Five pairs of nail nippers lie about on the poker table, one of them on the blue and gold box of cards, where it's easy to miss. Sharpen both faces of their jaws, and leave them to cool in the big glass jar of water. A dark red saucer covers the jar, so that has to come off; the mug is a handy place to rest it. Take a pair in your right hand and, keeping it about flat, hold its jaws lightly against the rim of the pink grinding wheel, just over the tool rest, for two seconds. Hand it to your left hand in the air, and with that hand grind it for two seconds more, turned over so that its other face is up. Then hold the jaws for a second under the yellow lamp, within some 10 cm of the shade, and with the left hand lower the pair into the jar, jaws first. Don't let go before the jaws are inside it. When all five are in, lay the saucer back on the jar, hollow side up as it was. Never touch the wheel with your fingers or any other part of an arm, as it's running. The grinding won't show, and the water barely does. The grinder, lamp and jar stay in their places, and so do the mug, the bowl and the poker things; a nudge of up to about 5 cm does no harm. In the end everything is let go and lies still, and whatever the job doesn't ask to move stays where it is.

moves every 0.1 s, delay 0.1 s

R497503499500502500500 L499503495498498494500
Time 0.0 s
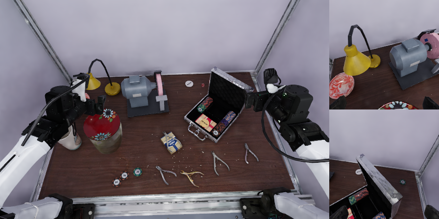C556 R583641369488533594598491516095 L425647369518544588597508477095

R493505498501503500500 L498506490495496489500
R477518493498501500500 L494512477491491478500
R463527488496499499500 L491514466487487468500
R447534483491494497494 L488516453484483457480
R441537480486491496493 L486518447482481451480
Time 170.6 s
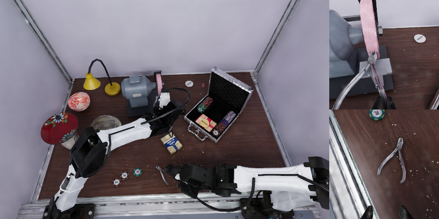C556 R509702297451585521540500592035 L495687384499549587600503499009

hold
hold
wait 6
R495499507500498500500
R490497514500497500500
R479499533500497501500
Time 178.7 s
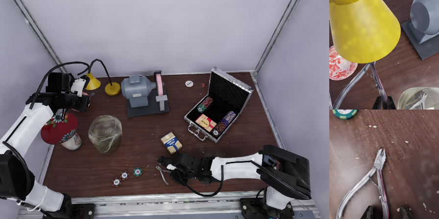C556 R501719312450584521539500592035 L409672378516580558595505468009

R501503499
R501503500 L500500499
R502503499 L500501498
R503503499 L499501493498501502492
R503503499 L498501488495502502492
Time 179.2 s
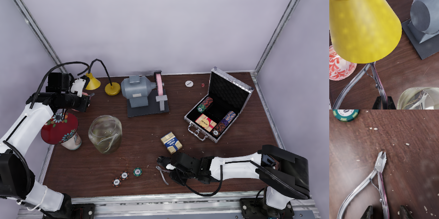C556 R500719312450584521539500592035 L409672378516580557595504468009

R504503499 L497497470490506505492
R503503499 L495494454485509507492
R503503499 L499487433480512510492
R503503499 L502481417477515512492
R504503499 L510475409477516513492
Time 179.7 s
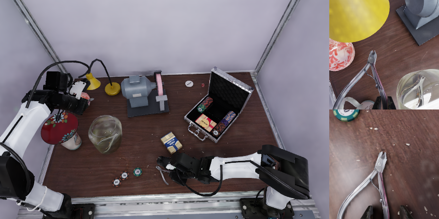C556 R500719312450584521538500592035 L408670370516587547592505460009

R503502499 L515474406476517514492
R503502499 L523479416478516514492
R503503499 L524483426479513513492
R503502499 L522497450484508512492
R503502499 L518509469487503511492
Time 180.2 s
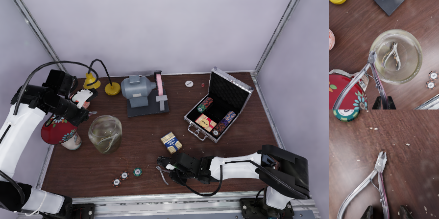C556 R500719312450584521538500592035 L419658347514595528580506440009

R503502499 L511528487486498512492
R503502499 L507540498484496514492
R503502499 L506546504484496515492
R503502499 L506547505484497516492
R502502499 L505538503487498514492
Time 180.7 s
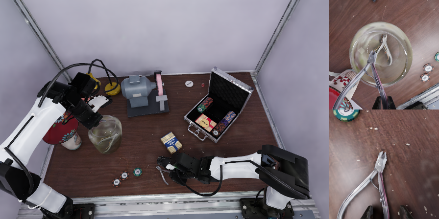C556 R500719312450584521538500592035 L426669346505599512577504437009

R502501499 L504530502489498512492
R502501499 L500517499493498509492
R502501500 L498508496496499507492
R502501500 L496502492497499506492
R502501499 L495500491498499506492
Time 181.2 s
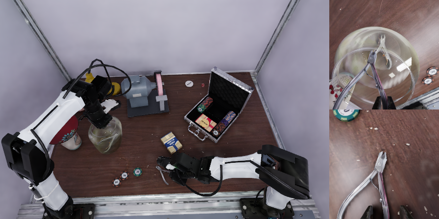C556 R500719312450584521538500592035 L429679349498600502577503436009

R502501499 L495500491498499506492
R501501499 L495501491497499506492
R502501500 L495501491497499505492
R502501499 L495501491497499505492
R502501499 L496501492497499504492
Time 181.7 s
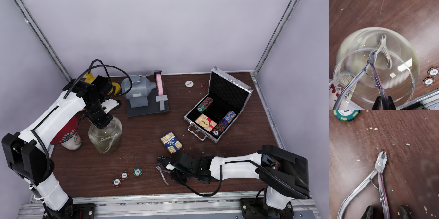C556 R500719312450584521538500592035 L429678349496600503577505437009

R502501499 L496501493497500503492
R502501499 L497501495
R502501499 L498501497
R501501499
R502501500
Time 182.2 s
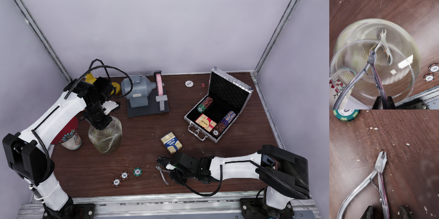C556 R500719312450584521538500592035 L428678347493600501577506437009

R502501500
hold
R501501499
hold
hold
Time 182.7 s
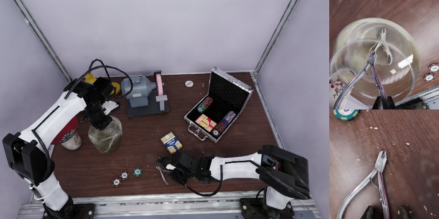C556 R501719312450584521538500592035 L428679347493600500577506437009

hold
hold
hold
hold
R501501500499500500465 L500501501501500500515
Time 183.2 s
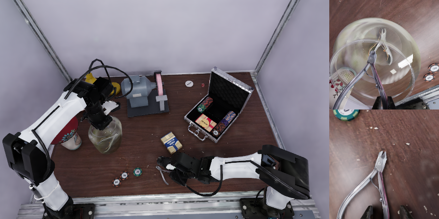C556 R501719312450584521538500592035 L428679347493600500577506437009

R501501500499500500465 L500501501501500500515
R501501500500500500480 L500501501501500500514
R500501501500500500494
R500501501500500500494
R500501501500500500494
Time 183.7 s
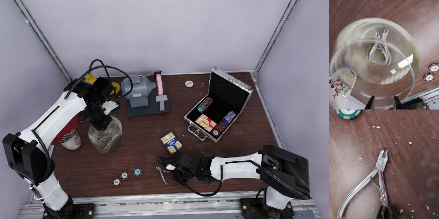C556 R501719311450584520538501593007 L428679347493600500577506437023

hold
hold
hold
L501498500
L501498500500499499500
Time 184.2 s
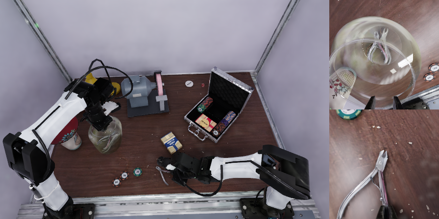C556 R501719311450584520537501593007 L428679347493600500577505437023

L503494500501496495500
L505491501502493491500
R502501500500500499494 L508479502506485482500
R504500500500500498494 L509466503509477473500
R506489504499500497494 L508452506513469464525
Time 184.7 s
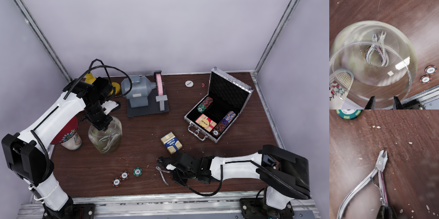C556 R501719311450584519537501593007 L429678347499600502581502441023

R508478509499500496494 L508443508515464459525
R509464529499507497494 L510440512516463456540
R504450549501513500494 L512440516516463454526
R496439568504520505494 L512441523516464453520
R487429580508523510494 L511442529517465453505
